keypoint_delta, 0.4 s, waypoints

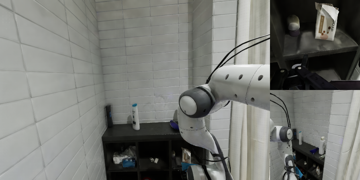R 341 669 664, 23 34 91, 97 0 -24, 88. Camera 740, -1 13 99, 100 7 0

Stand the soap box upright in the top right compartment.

done
